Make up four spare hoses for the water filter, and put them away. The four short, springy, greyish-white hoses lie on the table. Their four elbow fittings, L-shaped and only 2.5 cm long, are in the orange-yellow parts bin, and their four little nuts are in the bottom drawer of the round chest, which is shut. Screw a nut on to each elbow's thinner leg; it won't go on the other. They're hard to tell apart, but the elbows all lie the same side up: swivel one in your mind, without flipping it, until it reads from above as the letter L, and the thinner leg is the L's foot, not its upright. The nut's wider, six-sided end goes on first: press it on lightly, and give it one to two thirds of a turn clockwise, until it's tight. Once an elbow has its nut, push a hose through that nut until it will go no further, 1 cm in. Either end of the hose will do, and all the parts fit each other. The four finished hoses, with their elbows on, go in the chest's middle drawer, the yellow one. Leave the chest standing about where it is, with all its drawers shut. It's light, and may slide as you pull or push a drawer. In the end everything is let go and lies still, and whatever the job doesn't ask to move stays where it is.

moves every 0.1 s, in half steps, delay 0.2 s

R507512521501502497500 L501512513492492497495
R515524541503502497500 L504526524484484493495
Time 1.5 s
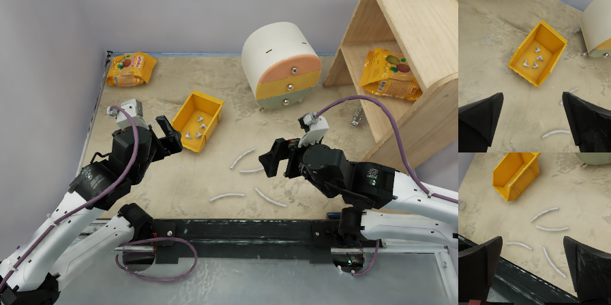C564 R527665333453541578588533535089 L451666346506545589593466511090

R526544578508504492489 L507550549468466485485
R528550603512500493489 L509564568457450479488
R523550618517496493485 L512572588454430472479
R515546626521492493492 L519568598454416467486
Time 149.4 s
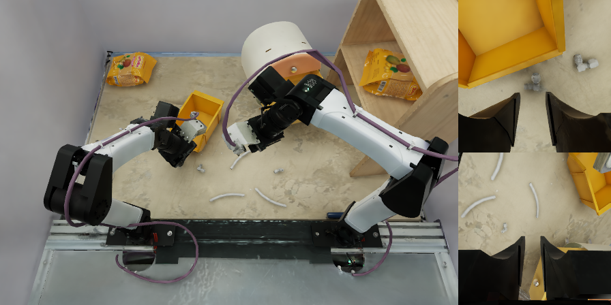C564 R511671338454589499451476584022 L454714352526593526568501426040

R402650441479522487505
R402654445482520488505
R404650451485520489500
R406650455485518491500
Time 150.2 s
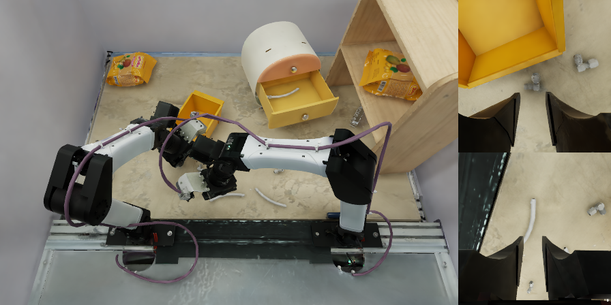C564 R487709320469594486456498590027 L454714352526593526568501426040

R488528498498508501500
R492524497
R495526498
R497526497
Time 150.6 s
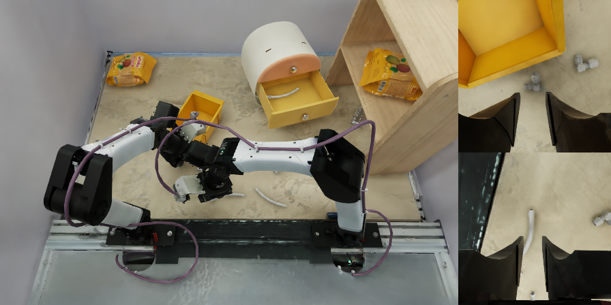C564 R486712320468594487458498591027 L454714352526593526568501426040

R498524496
R502522495
R507516495
R507510497
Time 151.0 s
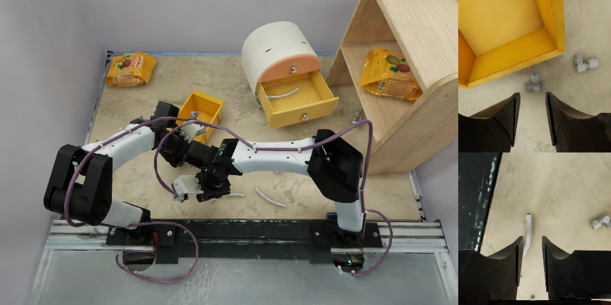C564 R484713320467593487460498592027 L454714352526593526568501426040

R506504498
hold
hold
hold
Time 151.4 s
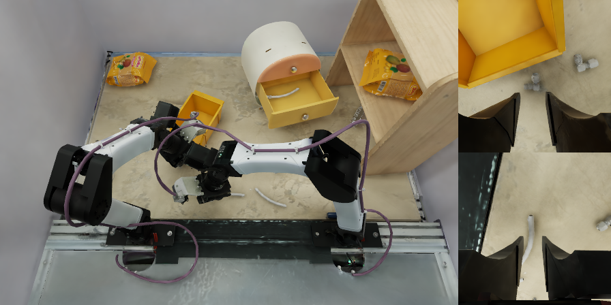C564 R485715320468594487460499592027 L454714352526593526568501426040

R498508496497496499500 L501508502
R495518493496494500500 L502518504498500501500
R495526493495494498500 L502524504496500502500
R495530493495496498500 L502530504494500502500
R493522494496496500500 L501530502494500502500
R493514494496496502500 L500524504
R493508494496496502500 L500520506
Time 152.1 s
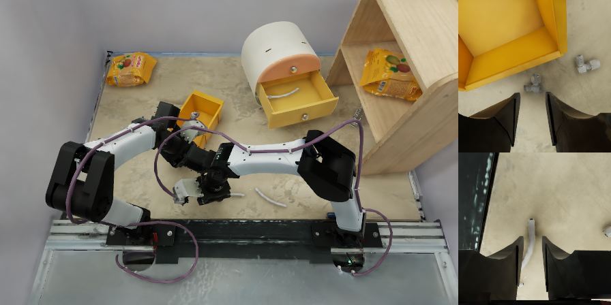C564 R485719320471595486460502592027 L454717352525594524568500426040

R493508494496496502500 L500520504498500501500
R493508494496496502500 L501520502
R493508494496496502500 L500518500
R493508494496496502500 L501514502
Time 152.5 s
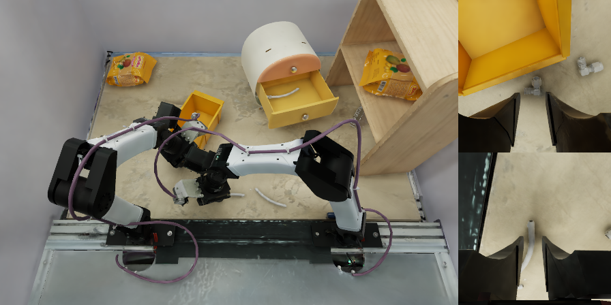C564 R485719320471595486460502592027 L454718353525594523568500426040

R493508494496496502500 L501514502
R493508494496496502500 L501514502
R493508494496496502500 L500512500
R493508494496496502500 L500508500
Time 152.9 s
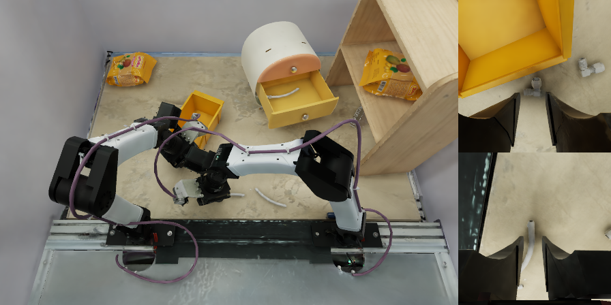C564 R485719320471595486460502592027 L454718353525594523568500426040

R493508494496496502500 L499504498
R493508494496496502500 L498504496
R493508494496496502500 L498504494
R493508494496496502500 L500504494
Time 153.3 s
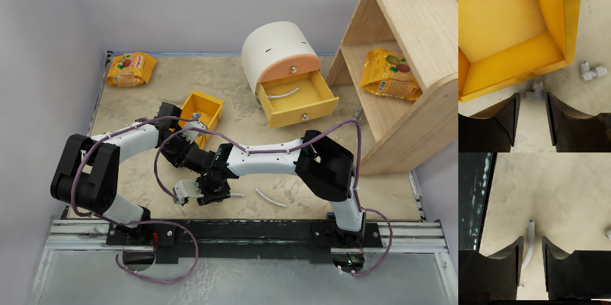C564 R485719320471595486460502592027 L454719354525594523568500426040

R493508494496496502500 L498504494
R493508494496496502500 L498504494
R493508494496496502500 L498504494
R493508494496496502500 L498502494
R493508494496496502500 L498502494
R493508494496496502474 L498502494498500501461
R493508494496496502474 L498502494498500501461
R497508493496496502484 L498502496498500501474
R502508490495496498494 L498502496498500501483
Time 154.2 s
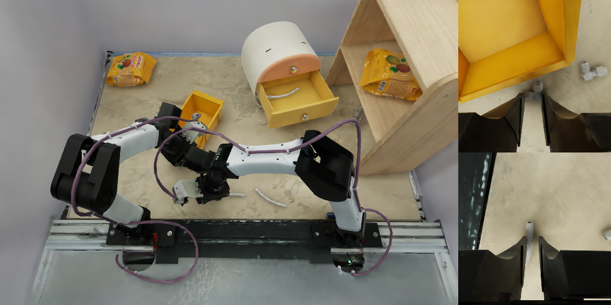C564 R484719320469594486460500592007 L454719353525594523568500426019

R502508490495496498494 L498500496498500501483
R503508492495496498494 L498502496498500501483
R503486492496496502494 L499478498506500498490
R503464492498496505494 L499456498511500495490
R507438497506496504494 L514432497518504486490
R513414505515498500494 L530412500524506479490
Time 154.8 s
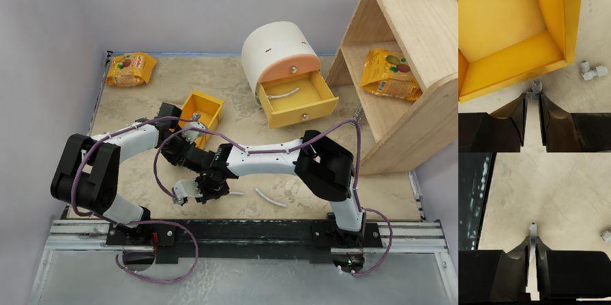C564 R484719319469594485459501591007 L454718353525594523568500426019

R530392526534498488494 L572410496524516460490
R540368549552498479494 L606416489520524444490
R556346578572494464494 L638418484518534428490
R580338595585492450494 L656414485518542419490
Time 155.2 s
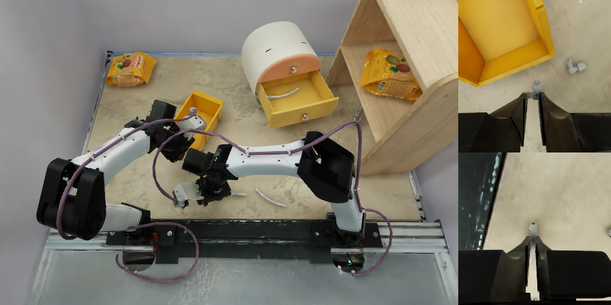C564 R486714319476597491457498590007 L460706353539586533564501423019

R604334606596488434494 L668408489521552409490
R622336612601484424494 L674400493525562403490
R628342611602480417494 L664402493526570405490
R626344612601478415494 L652408491525574409490
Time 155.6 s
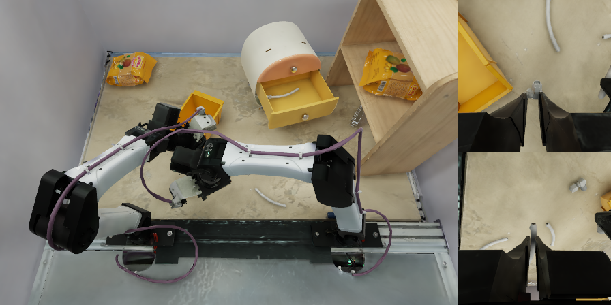C564 R492696330495597525448476582007 L481698349573564525544485411019

R608362600591478421494 L622418491523566425490
R586374588580478432494 L596424491524556438490
R555416564561482449494 L562432492523538456490
R531452543547486461494 L537442496519524468490
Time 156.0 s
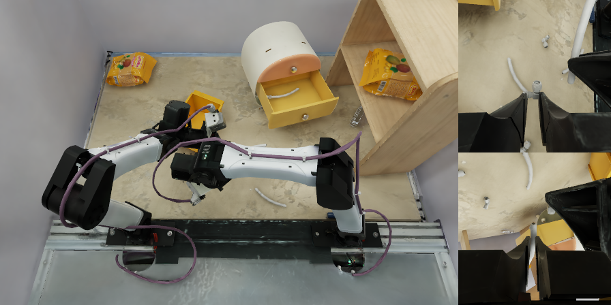C564 R504682342519578560431467565007 L499693348594534503511480403019

R518462527533490475494 L521452498515514479490
R511464521526494485494 L513466499510510487490
R511460517520496490494 L510476498507508491490
R511456517519496494494 L507480497505506491490
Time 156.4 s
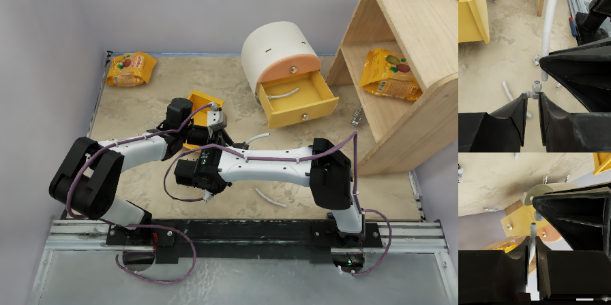C564 R507682346526567569424470558007 L503688348597524498502485401019

R511456515519496494494 L507480497504506494490
R511458515517496495494 L507482495502506495490
R510460513517496495494 L504488494500506496490
R510462513516498496494 L504490494
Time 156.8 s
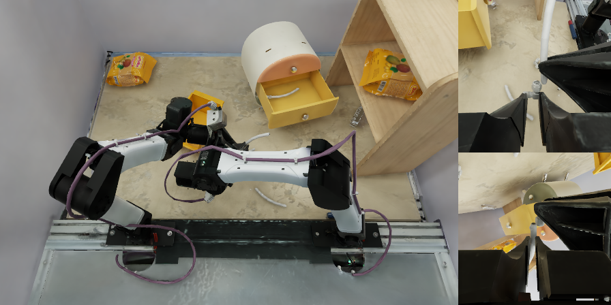C564 R507681346526566570423470557007 L503687349597522498501487401019

R510464513514498497494 L504492494
R507468512511500500494 L502496495
R504472509510500502494 L500500496
R504476509508500503494 L500502494
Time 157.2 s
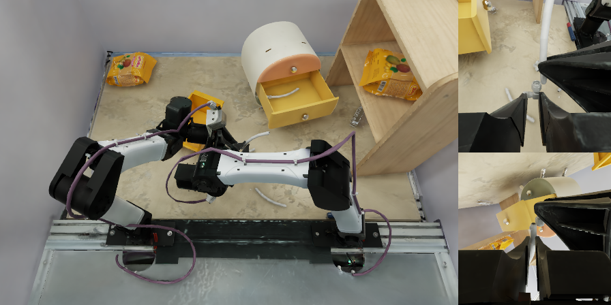C564 R508680346527563573421471555007 L504686349598521497499489401019

R501482508506500504494 L498508494
R499488507 L498510494495500504490
R498506501 L497510503500496504490
R498518494492502501494 L496508512502492504490
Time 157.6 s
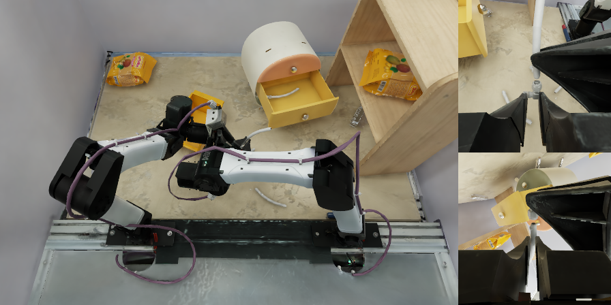C564 R508674348526558578421467551007 L504685346598519492494486401019

R496522491489502500494 L498506516503490503490
R496520491491502499494 L498504516505490502490
R497520493491502499494 L498504516505492502490
R497518493491502499494 L499502513505494502490
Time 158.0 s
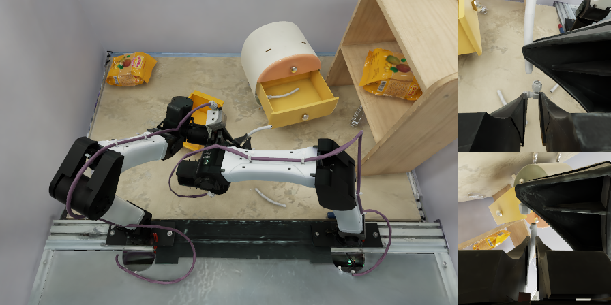C564 R508674348526558578421466551007 L504685346598520492495485401019

R497516493493500499494 L499502509504496500490
R496514495 L500500504
R497510497
R497506499
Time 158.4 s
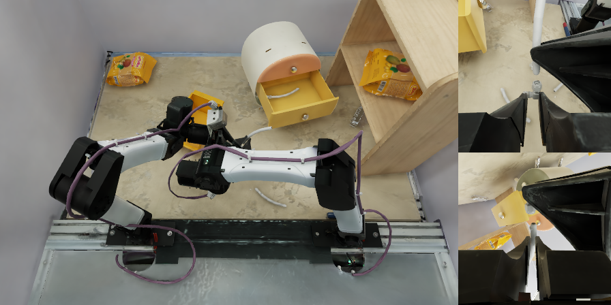C564 R508675347526560576422467553007 L504686348598521495498486401019

hold
hold
R500496500
hold
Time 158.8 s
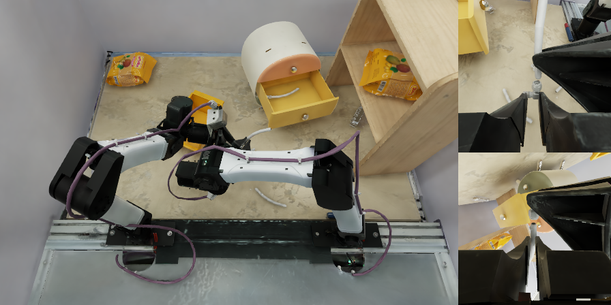C564 R508676347526561575421469553007 L504685348598521495498487401019

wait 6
R501502502
R500506500
R498508501
R497508499
R498510501
R498510501
R496514502
R496516500
R493520499
R493522499
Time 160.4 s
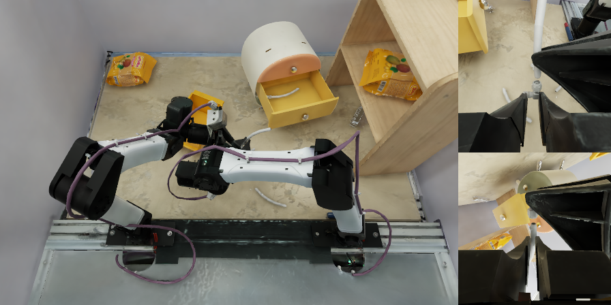C564 R508676347526561575422468553007 L504686348598521495498487401019

R494522500
R496518500
R497514499
R497512499
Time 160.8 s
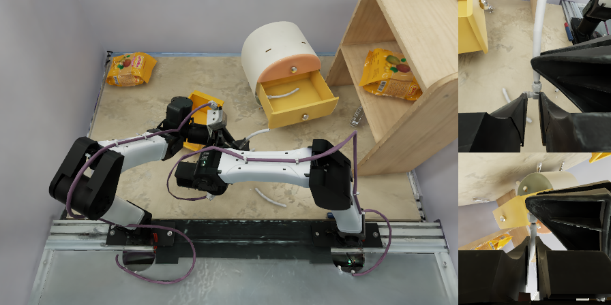C564 R507678347526561575421469553007 L504686348598521495498487401019

R497512499
R499512498
R499510498
R501508497
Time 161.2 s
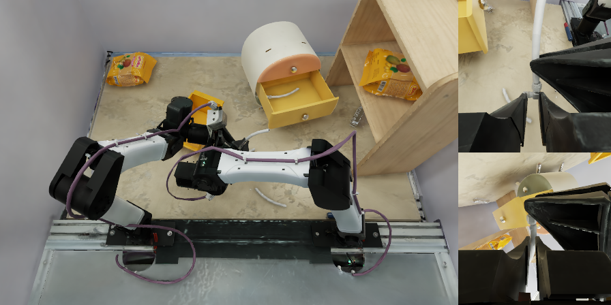C564 R507678347526561575421468553007 L504686348598521495498487401019

R502506499
R502506499
R499504498
R499504498
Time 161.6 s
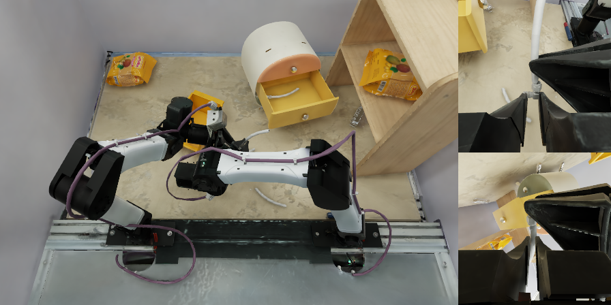C564 R507679348527560575422468553007 L504686348598521495498486401019

R499504498
L501496502
L501496502
L501496502
R504492498 L501496502
R509484496 L501496502
R509484496 L501496502
R507484497 L501496502
R507484497 L501496502
R507484497 L501496502
R507484497 L501496502
R507484497 L501496502
R505490496
R503496497 L502498504
R499500498 L502498504
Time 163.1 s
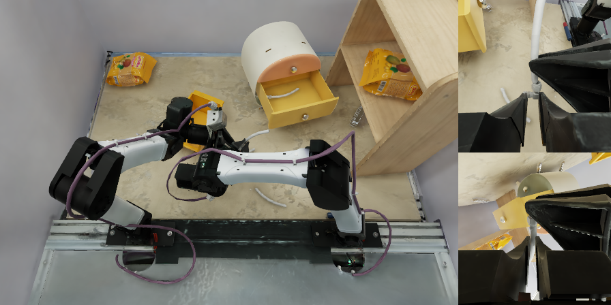C564 R507679347527560576421469553007 L504686347598521495497486401019

R497504499 L502498504
R497504499 L502498504
R497504499 L502498504
R497504499 L502498504
R497504499 L502498504
R497504499 L502498504
R497504499 L502498504
R497504499 L502498504
R497504499 L500498504
R497504499 L502498504
L502498504
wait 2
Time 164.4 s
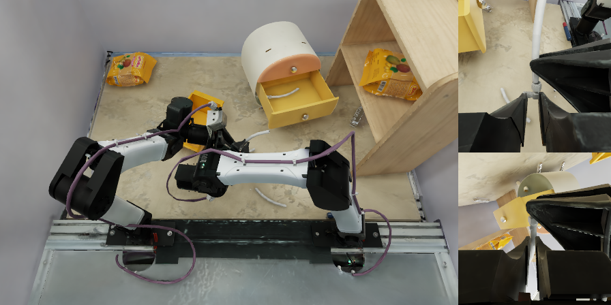C564 R507679347526560575421468553007 L504686347598520495497487401018

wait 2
R496512500
R491524499
R491524499
R491520499
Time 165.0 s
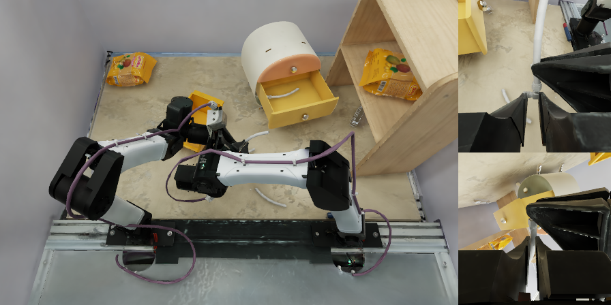C564 R507679347526560576421468553007 L504686347598521495497487401018

R495514498
R497512497
R497512497
R497512497
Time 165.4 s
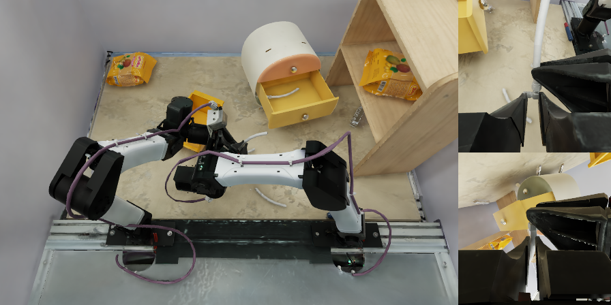C564 R506681347527559576421468553007 L504686348598521495498487401019

R497512497
R497510497
R497510497
R498508496
R499506498
R499506498
R499504498 L500496500
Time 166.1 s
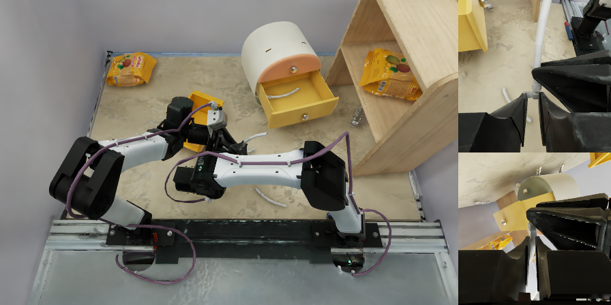C564 R506681347527559576421468553007 L504686348598522495498486401019

R499504498 L500496500
R499504498 L500496500
L501496497
L501496497
L501496497
L500496500
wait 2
L501496497
L501496497
R502500499 L501496497502502499516
R502496499 L502496499502502499516
R504492500 L502496499502502499515
R505476507
R507462512508500503494
R512454512508500503494
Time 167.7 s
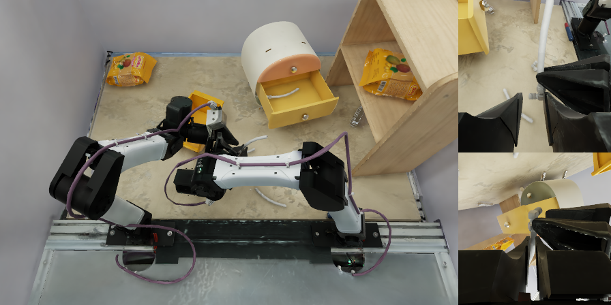C564 R507684345528562573421471554007 L504686348598520495498488401033

R527434513504504509494 L488516498489494505500
R542416513501506517494 L480530498482488508500
R562412509492516538494 L464538497461476516500
R578410507485522554494 L452550500442462526500
R600410528477526576494 L434566501416444539500
R613418549472528594494 L422582500397430549500
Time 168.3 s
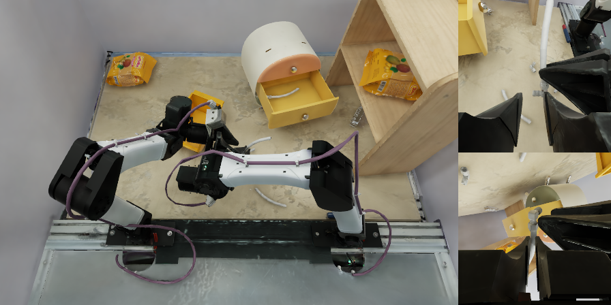C564 R511681343523572566427468560007 L503684348598520496500483402033

R610426589470520595494 L416590496384420554500
R595430619473508591494 L413592495380414556500
R568440643479496576494 L414592490383408557500
R552456652482484561494 L411592485386404558500
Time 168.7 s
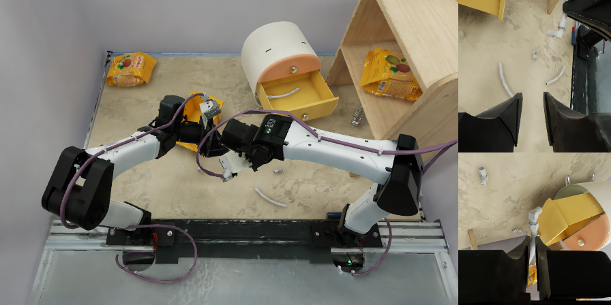C564 R530674352497588547459456580007 L495689349592537511531448420033

R539458653488478550494 L412588480393398560500
R531446660493476546494 L410584481397392560500
R526448652497478540494 L412582480407386562500
R531458639496482532494 L413580478414382564500
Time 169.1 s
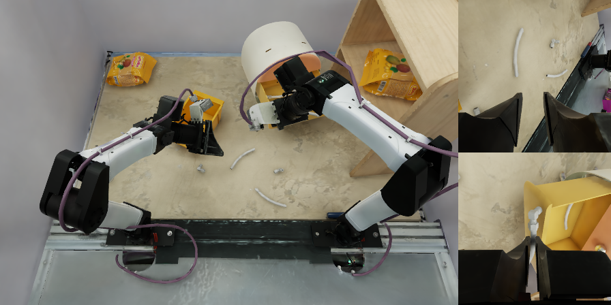C564 R540676375471591531472462588007 L487695350575562522566432468033

R530494587493488514494 L418576475425378565500
R523524540486492502494 L419572473433376569500
R519542503484494492494 L417566476447372572500
R522550495481498486494 L411564478458368576500
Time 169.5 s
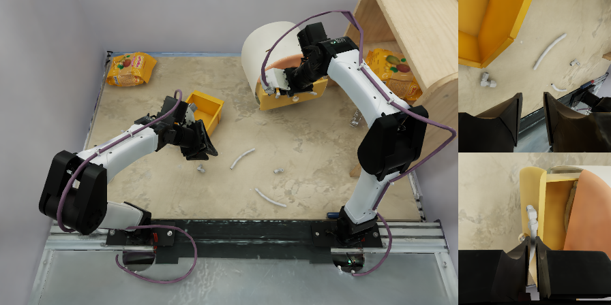C564 R542678393457587522473464589007 L482701349547584528581447526033

R522532502488500488494 L409568479467374578500
R525538503488502488494 L403568480476380579500
R527534497488504488494 L402574482481404575500
R533528495489506485494 L401576485483424570500
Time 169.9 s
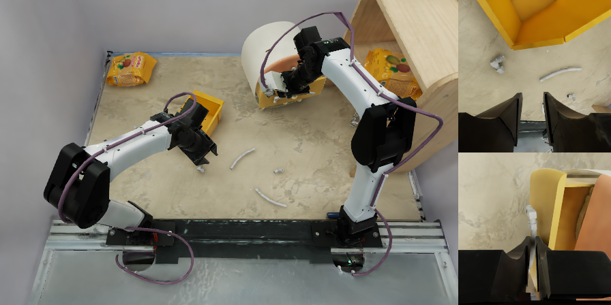C564 R540684394456588516470468590007 L480705349512595528564471571033

R537508496494506485494 L407562484487450557500
R536482498502506488494 L416542481489468548500
R537470500506506489516 L424524479493482540500
R535470501506506489516 L431518479493488535500
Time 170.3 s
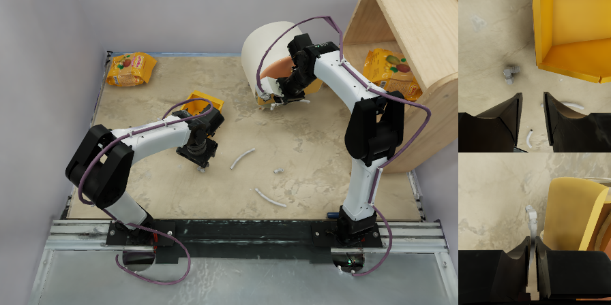C564 R540692393457590508468476592007 L477712350490597523546484588033

R533470501507506491514 L434520477492492534500
R528468504508504492500 L433520474490494534500
R518468506509504496500 L437520474491496532500
R512470508508502499500 L447516476492498527500
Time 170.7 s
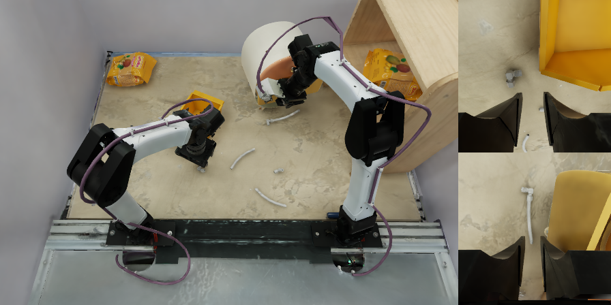C564 R542692392461592508469479593022 L475712350486596523543485589033

R504478509506500500500 L459512480493500520500
R499490509 L469510483495500515500
R494498507 L479508487495500509500
R496482502506498504500 L489506489
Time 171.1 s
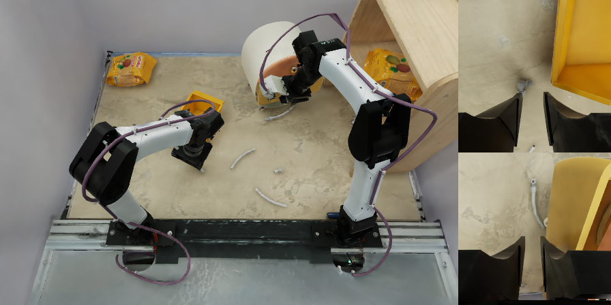C564 R545688392463592511470477592022 L470713349476595520543491590033

R498460496510500504500 L498504494
R497422497521500509500
R497392497531500513500
R487386473525510513500
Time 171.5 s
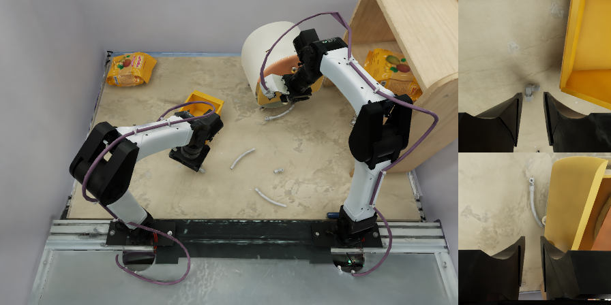C564 R545684392462591514470473591022 L468714347474595519543494590033

R476396452515522515500 L504500500
R455436406489544515500 L504500500
R438474365465562515500 L504500500
R430524336450574514500 L503500501
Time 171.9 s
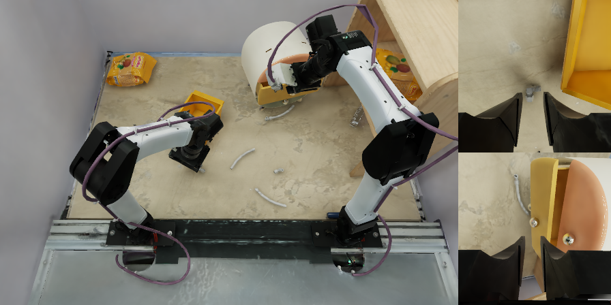C564 R544664388458585531479457588022 L468714347474595519543494590033

R441560325443584513500
R454596335446590511500 L504500500
R456608352453592511500 L505500502
R454622372464588513500 L505500502
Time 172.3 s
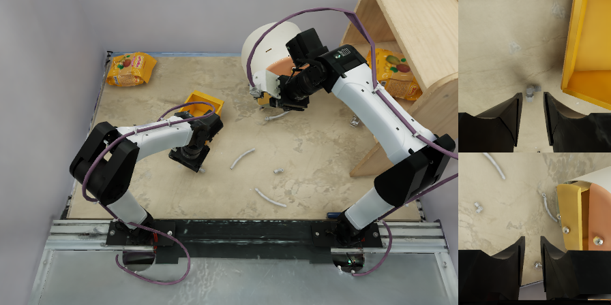C564 R533666362462589525507476597022 L468714347474595519543494590033

R448628390474586515500 L503500503
R447636403481580517505 L505500502
R443638413484578519505
R442640422489574520500
